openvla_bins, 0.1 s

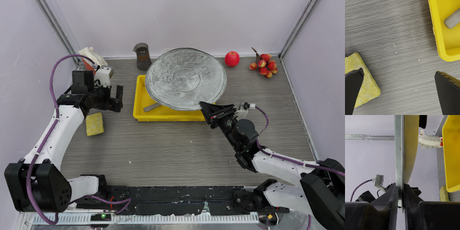R 115 -38 760, -42 -78 46, 3 50 87, 7. L -254 -54 833, 17 -22 96, 97 18 -13, 84. Camera 853, -3 -50 -87

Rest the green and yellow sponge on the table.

122 133 137 127 128 126 0 111 135 125 130 119 111 255
